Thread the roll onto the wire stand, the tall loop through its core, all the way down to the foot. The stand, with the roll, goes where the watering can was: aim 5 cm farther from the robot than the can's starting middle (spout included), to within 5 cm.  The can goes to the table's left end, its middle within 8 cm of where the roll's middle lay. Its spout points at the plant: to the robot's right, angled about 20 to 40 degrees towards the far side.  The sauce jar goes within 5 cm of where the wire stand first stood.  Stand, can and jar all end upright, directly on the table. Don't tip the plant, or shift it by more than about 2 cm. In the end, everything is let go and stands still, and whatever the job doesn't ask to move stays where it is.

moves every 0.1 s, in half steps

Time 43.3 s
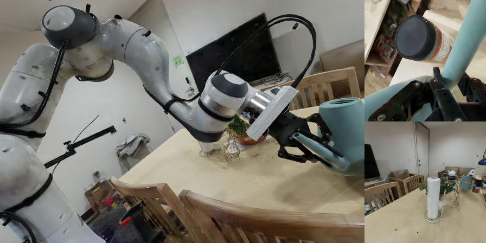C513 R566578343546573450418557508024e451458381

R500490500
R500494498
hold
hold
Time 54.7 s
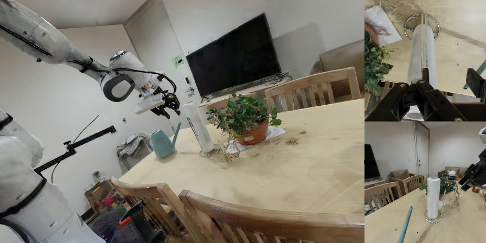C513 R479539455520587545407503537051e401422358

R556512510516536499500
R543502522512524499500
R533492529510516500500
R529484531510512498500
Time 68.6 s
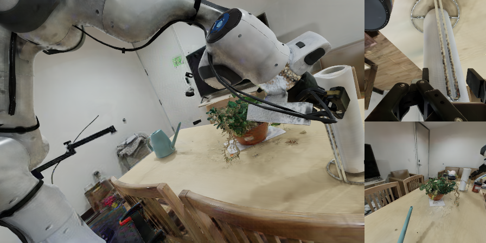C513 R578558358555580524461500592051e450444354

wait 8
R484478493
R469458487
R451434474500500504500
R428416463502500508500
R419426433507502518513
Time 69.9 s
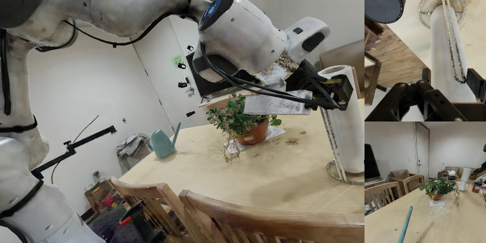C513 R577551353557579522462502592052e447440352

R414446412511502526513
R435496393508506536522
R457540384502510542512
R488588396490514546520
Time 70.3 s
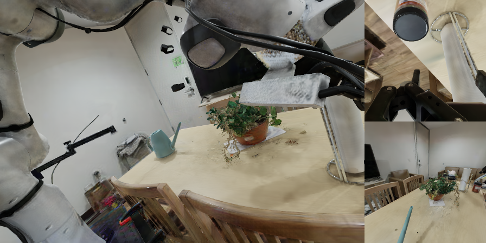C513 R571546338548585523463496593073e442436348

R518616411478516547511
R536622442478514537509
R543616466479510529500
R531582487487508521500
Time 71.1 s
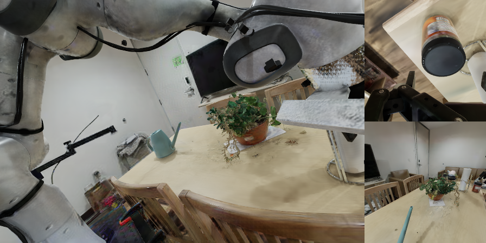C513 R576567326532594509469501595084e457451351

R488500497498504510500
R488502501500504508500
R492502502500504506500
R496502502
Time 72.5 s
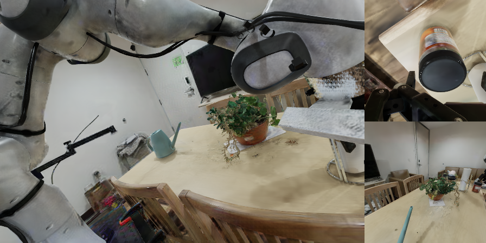C513 R575575327525596508470500595084e460455352

R538568504504502492500
R536554500504502492500
R532540501504502492500
R528524499504502492500
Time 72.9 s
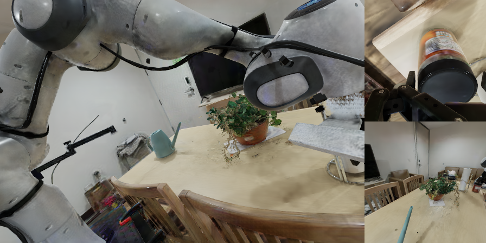C513 R577583327525597507470500595084e464461352

R526514499504502490500
R522506499504502490500
R518502499504502492500
R516500499504502492500
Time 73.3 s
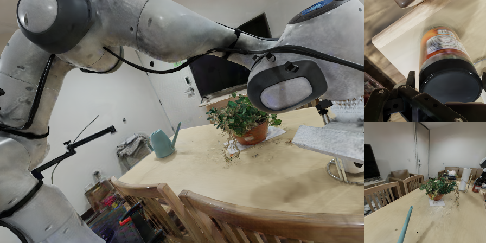C513 R578584327526596507471501596084e465463352

R514500499504502492500
R510500500504500494500
R506502500
R502502500500498498460
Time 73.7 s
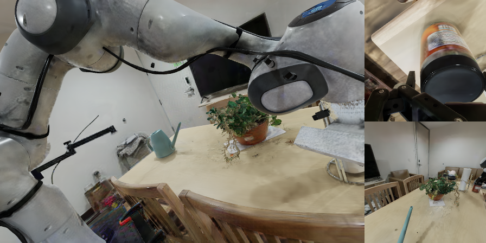C513 R580585327528596509472500596083e465463351

R502500500500498498460
R500500502500498498460
R500500502500498500460
R498500500500500500460
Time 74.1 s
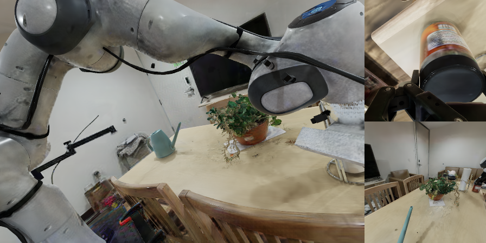C513 R580585327529595509471500596075e465463350

R498500500500500500460
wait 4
R498490500
R498480500
R498460500
R498440500
R498420500
R494408500
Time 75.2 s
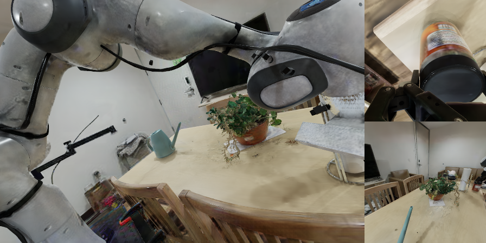C513 R582580327531595509471500596075e465462350

R488424501
R480446503498500506490
R476466503498502508490
R472480503498502510490
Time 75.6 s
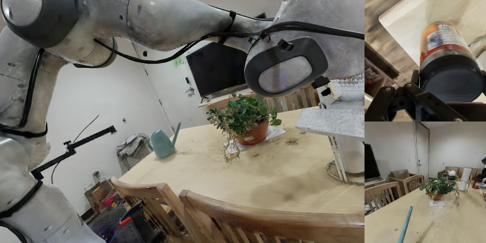C513 R583574327532594509470501595075e463459350

R472482503498502510490
R474482503498504508490
R478480503500504506490
R484482505
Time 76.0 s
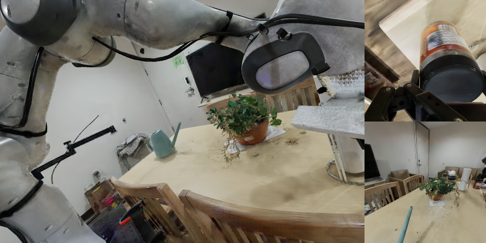C513 R581573327529595508471501596075e462458351

R488488503
R494494500
R500502498
R502504498
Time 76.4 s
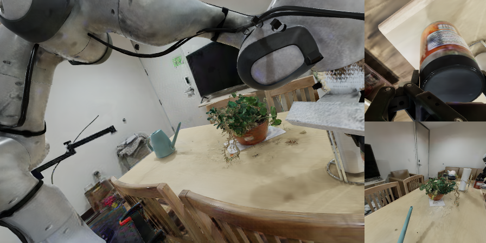C513 R579571327529595509471500596075e461456351

R504504500
R506504500
R506502500
R506502500
R506502500
R506502500
R506502500
R506502500
R506502500
R506502500
R506502500
R506502500
R506502500
R500480506
R494458510
R464442540500498500490
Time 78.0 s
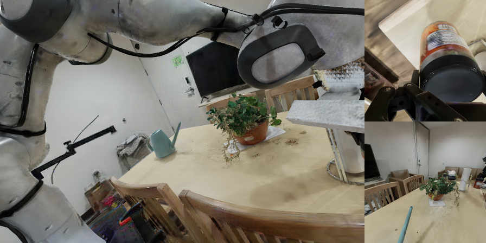C513 R580570328529595508470501596075e460455351

R433430569500496500490
R388440605500494502490
R351454630502494502490
R326474642502492502490
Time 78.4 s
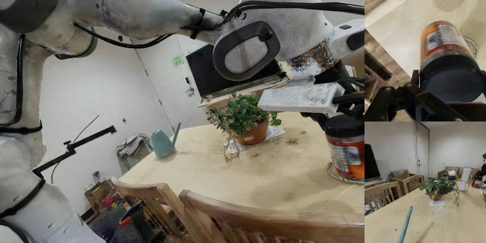C513 R572563343529595510466501594075e452446356

R312488644502492502490
R308494638500492502490
R308496636500490500490
R310494634502490500490
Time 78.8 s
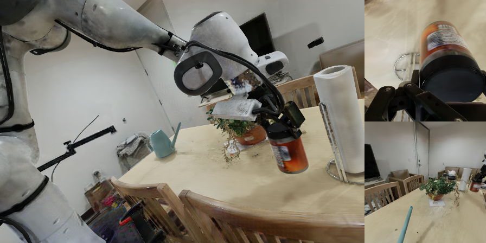C513 R549565367527596510461501592075e438436361

R311490632502488500490
R315486630502488500490
R321482628504488498490
R330482633504488498490
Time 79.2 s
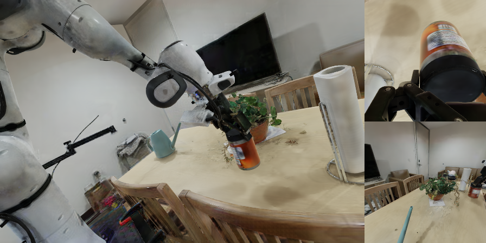C513 R526565389526596512454502589075e426429362

R338482635504488498490
R354484644504490498490
R370486650506492498490
R397492659506494500490
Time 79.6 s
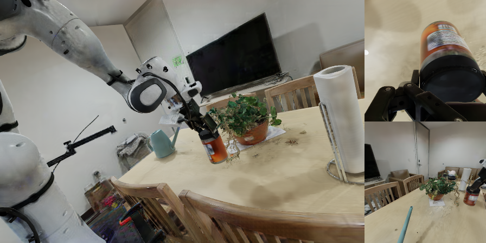C513 R508564412526596514448502585075e418427364

R421496666
R453504674
R480514683500500498490
R504528688
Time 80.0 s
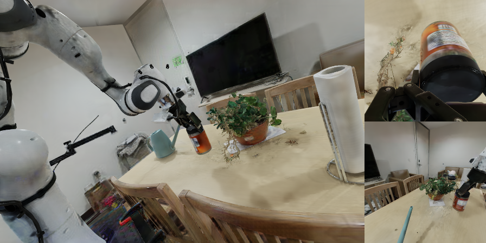C513 R496563439526595518446499584075e415428371

R518538691496504500490
R530546679494506502490
R537552667494506502490
R538560633496506502490
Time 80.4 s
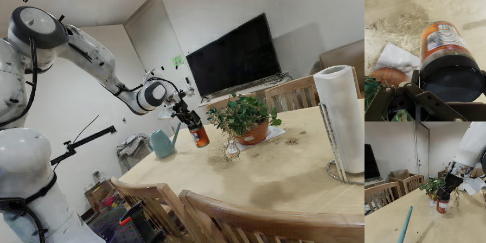C513 R498568469526595517446500584075e418439390

R535568607496506502490
R525572559498506502490
R515574525498506502490
R508562506500506504490
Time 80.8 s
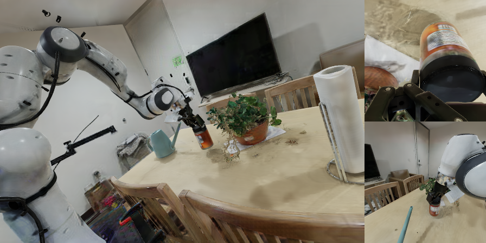C513 R500579479526595515446502584075e421450399

R506548500
R506532502
R506524502
R506514502
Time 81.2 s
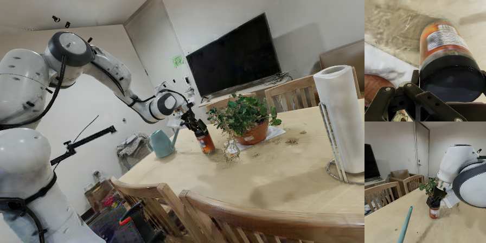C513 R501584479526595514447502585075e422453402

R504508502
R504502502
hold
R502500500502502500514
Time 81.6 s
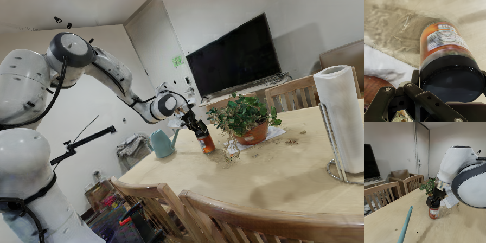C513 R501585479526595515448501585075e423454402

R502500498500500500510
R500502498500498500510
R500502498500498500505
R498504494
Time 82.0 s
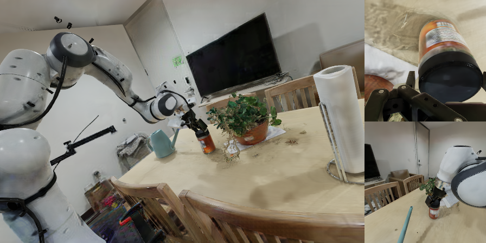C513 R502584480526595516449500586085e423454402

R496506494
R496506494
R496506494
R496504494
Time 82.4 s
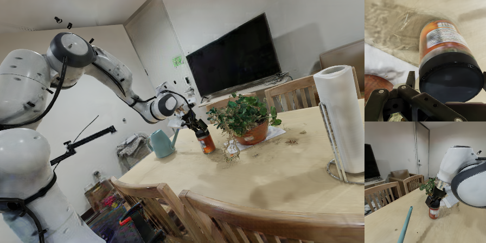C513 R502585480526595516448500585085e423454402

R496504496
R498502496
hold
hold
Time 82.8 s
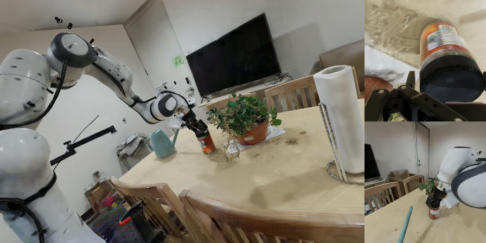C513 R501585479526595516448500585085e423453402

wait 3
R494480496
R490462494
R479428487
R469396479
R448364464
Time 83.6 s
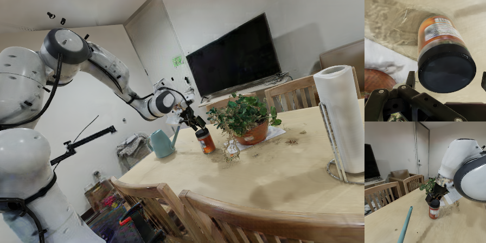C513 R501579480527595518448498585085e422451400

R430344447494500502500
R417342437492502502500
R413350432492504504500
R423380435494506504500
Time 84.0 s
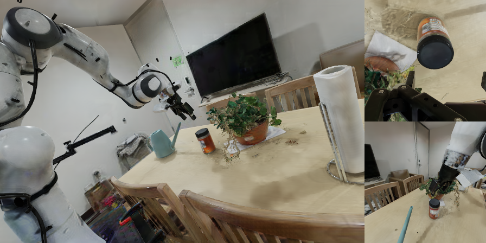C513 R492555476527595518446499584085e413436387

R437408441494506504500
R460446452494506502500
R476472463494506502500
R487490475494508500500
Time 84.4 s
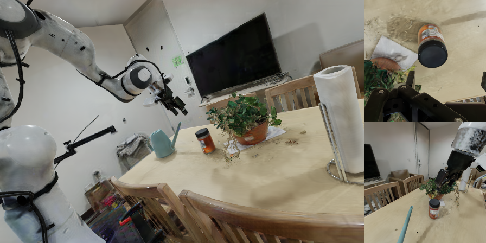C513 R487546471525595518445498584085e409429377

R493496480494508500500
R495496484494506500500
R497494486496506500500
R498492490496506500500
